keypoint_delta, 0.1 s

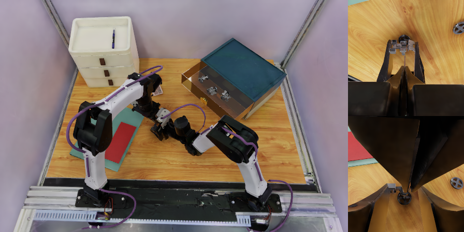R -96 920 486, -82 23 52, 52 -7 85, 46. L -95 872 491, -1 100 3, 53 -2 85, 1. Camera 957, -1 86 51, 100 1 0

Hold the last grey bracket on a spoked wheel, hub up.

R501501500504501505498502494 L500501500497501493501500501
